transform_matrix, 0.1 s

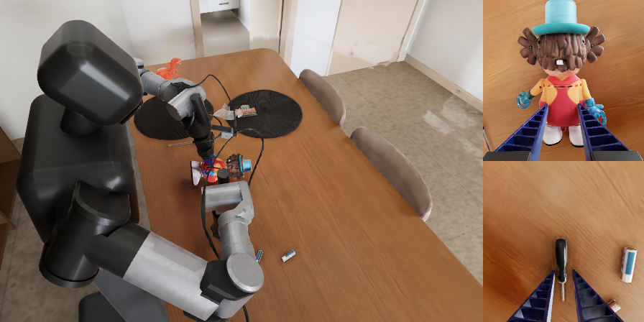R 287 -108 16, 6 6 -100, 71 -71 0, 28. L 328 217 99, 24 -10 -97, -32 -95 1, 45. Camera 147 -581 931, 24 65 -72, 93 -36 -1
right matrix: 0.704 0.708 0.058 0.287 0.705 -0.707 0.062 -0.108 0.085 -0.003 -0.996 0.016; gripper: 0.028
left matrix: 0.915 -0.322 0.242 0.328 -0.308 -0.947 -0.096 0.217 0.260 0.013 -0.966 0.099; gripper: 0.045

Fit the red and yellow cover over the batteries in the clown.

right matrix: 0.703 0.709 0.057 0.286 0.706 -0.705 0.062 -0.107 0.084 -0.004 -0.996 0.016
left matrix: 0.915 -0.324 0.241 0.329 -0.310 -0.946 -0.095 0.218 0.259 0.012 -0.966 0.099; gripper: 0.037
